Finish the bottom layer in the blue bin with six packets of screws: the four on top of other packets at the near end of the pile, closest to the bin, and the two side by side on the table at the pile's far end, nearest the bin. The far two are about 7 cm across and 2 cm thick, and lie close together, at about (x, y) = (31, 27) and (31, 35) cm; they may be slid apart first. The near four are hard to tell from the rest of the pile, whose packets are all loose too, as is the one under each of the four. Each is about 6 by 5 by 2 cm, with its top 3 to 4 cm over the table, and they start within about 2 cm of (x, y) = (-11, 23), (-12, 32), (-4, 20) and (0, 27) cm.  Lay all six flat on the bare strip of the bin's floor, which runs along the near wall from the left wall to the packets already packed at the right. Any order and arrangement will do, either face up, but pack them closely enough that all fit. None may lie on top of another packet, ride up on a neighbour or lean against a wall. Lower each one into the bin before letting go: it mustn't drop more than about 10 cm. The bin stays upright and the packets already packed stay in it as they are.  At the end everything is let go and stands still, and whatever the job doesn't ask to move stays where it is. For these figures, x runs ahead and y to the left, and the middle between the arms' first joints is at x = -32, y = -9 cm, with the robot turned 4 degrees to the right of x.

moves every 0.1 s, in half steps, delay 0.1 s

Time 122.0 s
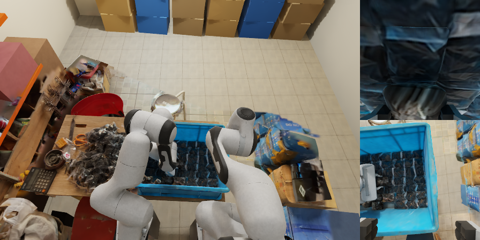C558 R563732355498600500599502485078e550647241 L506837371558581499504498600043e475684354

L500516502
L498506502
L498496502
L498496502
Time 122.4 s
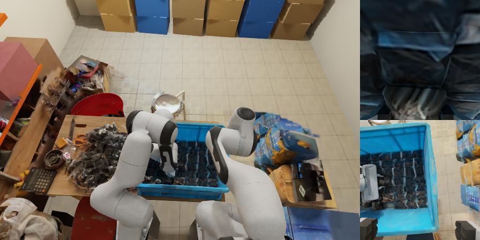C558 R563732355498600500599502485078e550647241 L506839371557582499504498600043e476687355

L498496502
L498496500
L500496500500500500536
L500496500500500500536
L500496500500500500526
L500496500500500500505
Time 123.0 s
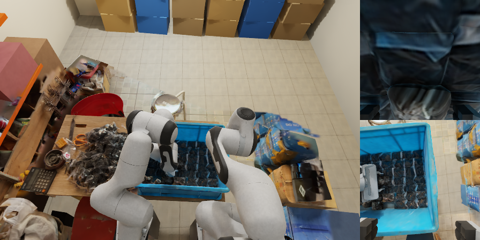C558 R563732355498600500599502485078e550647241 L506839372557582499504498600079e476687355

L500496498
L500496498
L500496498
L500496498
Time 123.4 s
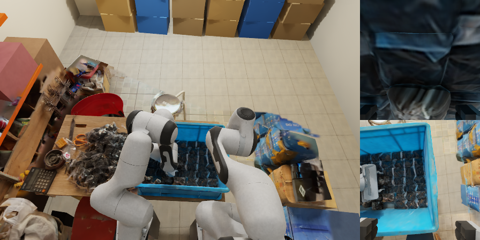C558 R563732355498600500599502485078e550647241 L506839372557582499504498600078e476686354

L500496498
L502478498500516500500
L504460496500530500500
L506448496500550502500
L506440494498560504500
L503450488498574506500
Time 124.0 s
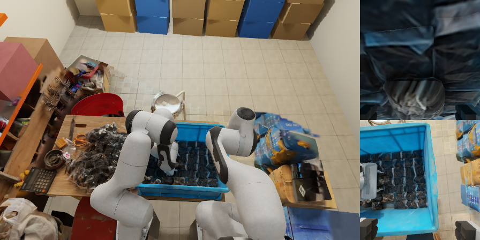C558 R563732355498600500599502485078e550647241 L506836372556582489525496597078e477684353

L501464484499586508500
L497478480499594508500
L497488480497598508500
L497492484499598508500
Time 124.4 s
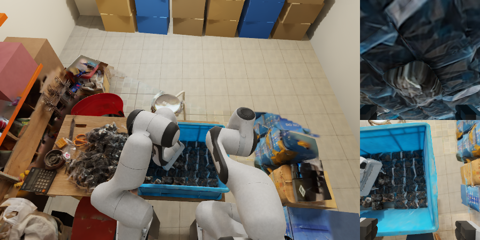C558 R563732355498600500599502485078e550647241 L506832371542584467566496575078e480681350

L497496490501598508500
L497498492500598506500
L496500494500598506500
L492504495500590504500
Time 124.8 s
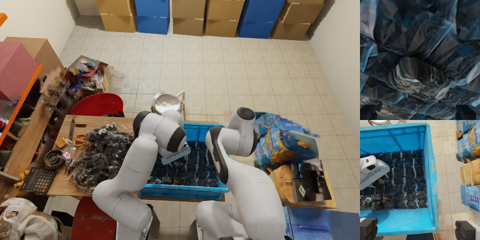C558 R563732355498600500599502485078e550647241 L507831370519586453594498534078e486681346

L490508497500582504500
L488526497498558504500
L486544497496538504500
L484554497496522504500
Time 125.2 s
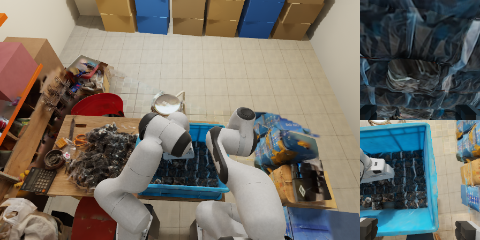C558 R563732355498600500599502485078e550647241 L508831370503588452600497502078e491682344

L482558499496514504500
L484554501496510504500
L486550505498508504500
L488538505498506504500
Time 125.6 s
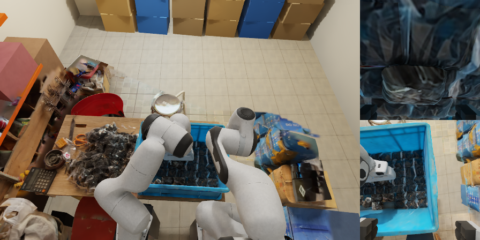C558 R563732355498600500599502485078e550647241 L507836369501587450600498499078e492685345

L490528505498506504500
L490522503498504504500
L490518503498504504500
L490516503498504504500
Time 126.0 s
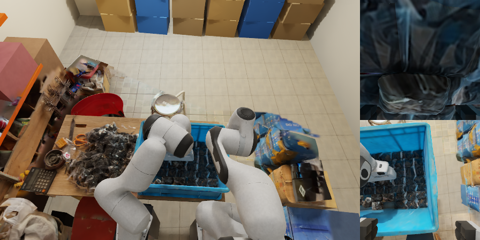C558 R563732355498600500599502485078e550647241 L507837369501587450600498498078e493687346

L490516503498504504500
L490516503
L492512501
L496508500
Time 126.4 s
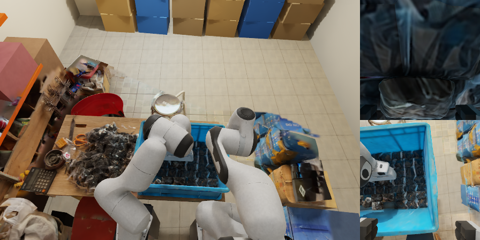C558 R563732355498600500599502485078e550647241 L505839369499587450600499496078e493688346

hold
hold
L504494500
L502494498
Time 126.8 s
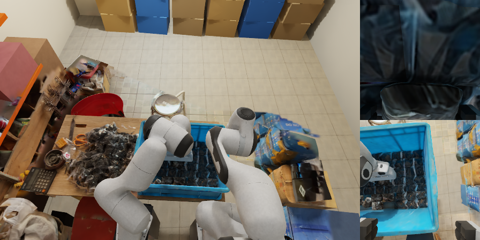C558 R563732355498600500599502485078e550647241 L505840370498587450600500497078e493690347

L502494498
L502494496
L502494496
L502494496
L502494498
L500494498
L500494498
L500494498
L500494498
L500494498
L500496500
L500496498
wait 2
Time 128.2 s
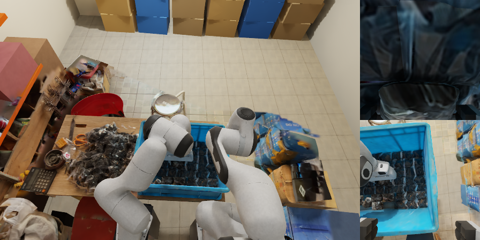C558 R563732355498600500599502485078e550647241 L506840370499587450600500497078e493689347

L498498498500500500494
L498498498500500500494
L498500498500500500489
L498500498500500500489
L498500500500500500494
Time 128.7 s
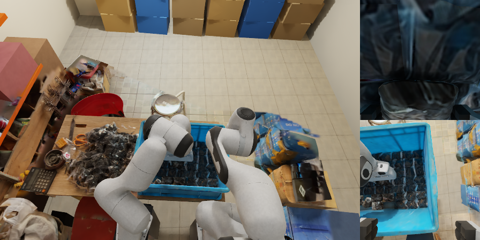C558 R563732355498600500599502485078e550647241 L505839369499586450600500497059e493689347

L500500500502500500489
L500500502502500500494
L500500502502500500489
L500500502502500500489
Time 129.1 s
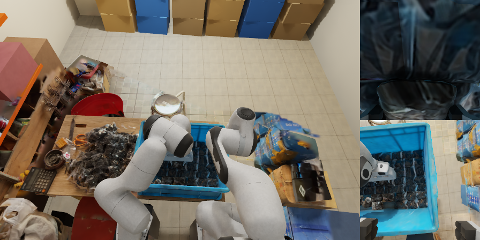C558 R563732355498600500599502485078e550647241 L505839369499586450600500497057e493689346

L500500502502500500494
L500500502502500500494
L502476494500500500494
L501450486500500500504
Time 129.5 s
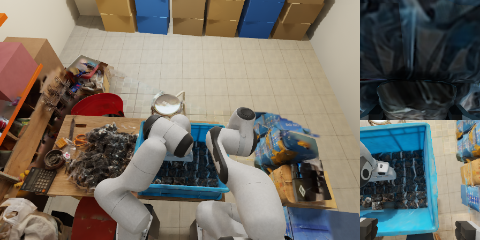C558 R563732355498600500599502485078e550647241 L505839369499587450600500497057e493688346

L503452438494500500500
L506458389490500499500
L507474341486500501500
L507488313486500501500
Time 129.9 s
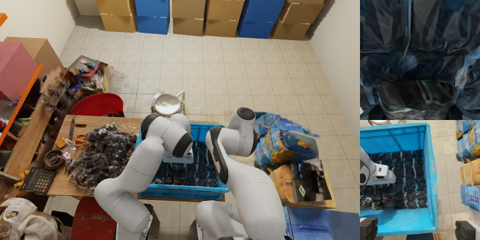C558 R563732355498600500599502485078e550647241 L506834358498584446600499496057e492683343

L505502325488498501500
L503510345492498501500
L502520394
L501528432
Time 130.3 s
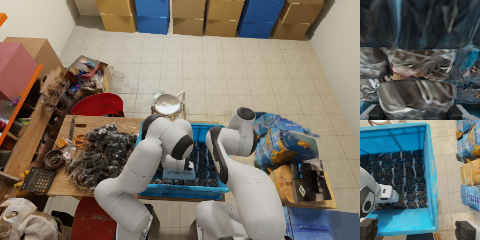C558 R563732355498600500599502485078e550647241 L506834332497581442600500496057e493680341

L502524468
L503524488
L504528498
L504534500
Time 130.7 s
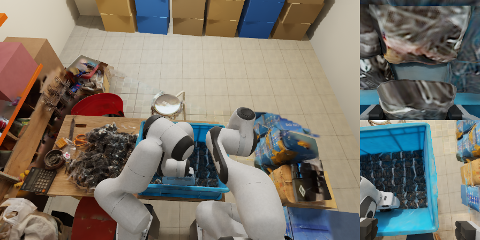C558 R563732355498600500599502485078e550647241 L506834329497581442600501496057e494680340

L504540500
L504544500
L506548500
L508550501
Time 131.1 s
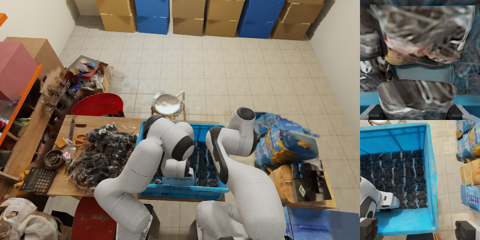C558 R563732355498600500599502485078e550647241 L505836328496582442600501496057e494681341

L510552501
L512554503498498496500
L512548503498496496500
L512542503498496496500
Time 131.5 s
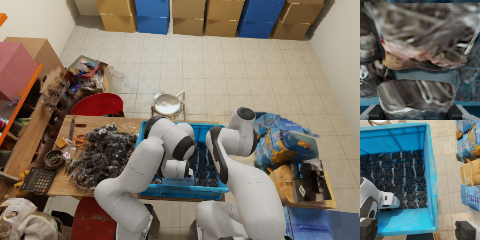C558 R563732355498600500599502485078e550647241 L505838328496582442600502496057e495683342

L512538503498498494500
L510534503498498494500
L510532503498498494500
L510530503
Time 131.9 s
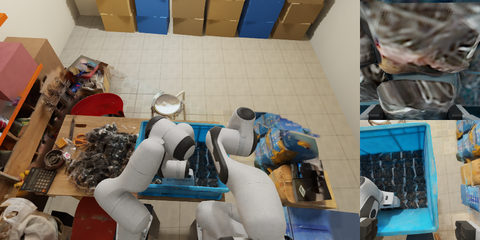C558 R563732355498600500599502485078e550647241 L506839328497581442600501496057e495685342

L508528501
L506524500
L504514500
L502504500
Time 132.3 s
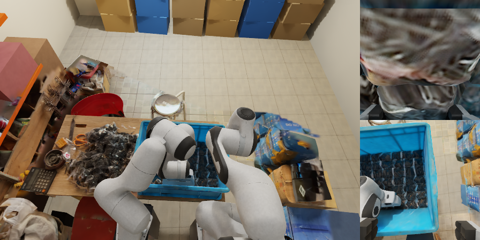C558 R563732355498600500599502485078e550647241 L507843328499581441600499497057e496688343

hold
L498496500
L498496500
L498496500500500500514
L498496500500500500509
L498496500500500500506
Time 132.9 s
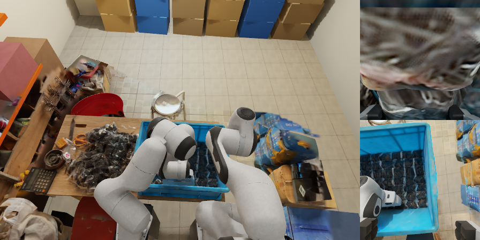C558 R563732355498600500599502485078e550647241 L507843328499581441600499497067e496689344

L498496500
L498496500
hold
hold
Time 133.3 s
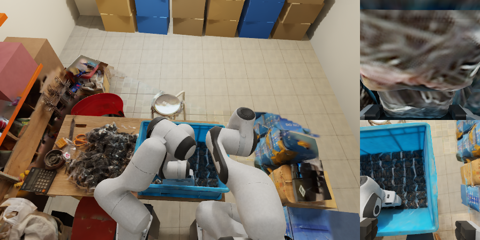C558 R563732355498600500599502485078e550647241 L507843329499581441600499497063e496687343

hold
L501466508
L501436516
L492390533504500502500
L481348545508500501500
L464312559514502503500
L452290564518502505500
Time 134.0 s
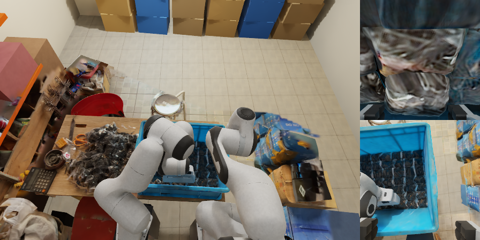C558 R563732355498600500599502485078e550647241 L506831335501582443600497497063e491676338

L444282562522500504500
L442284556522500504500
L443290550524500504500
L443298548522500504500
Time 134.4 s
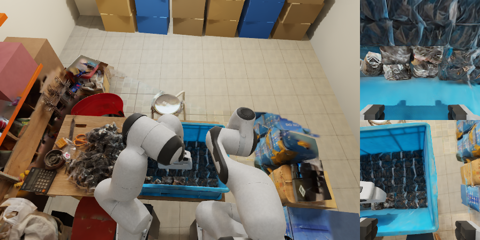C558 R563732355498600500599502485078e550647241 L499802348501588452600497496063e476655323

L449314544522500504500
L453330540520498505500
L460364527518498505500
L465392519514498505500
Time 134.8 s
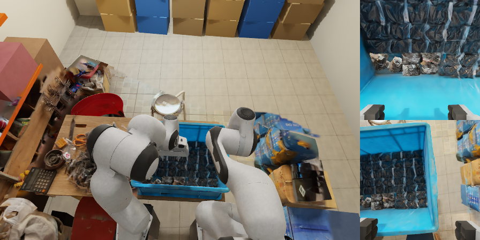C558 R563732355498600500599502485078e550647241 L494777358501592461600497496063e460643306

L471428508510498505500
L474454502506498506500
L480476495505498508500
L483488493503498508500
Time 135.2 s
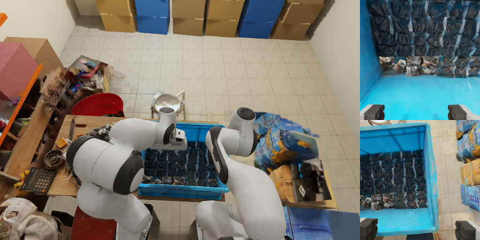C558 R563732355498600500599502485078e550647241 L491768360503594465600496496063e453640298

L485494491503498508500
L485494491503498508500
L485494491503498508500
L487494491503498508500
L489492491502498506500
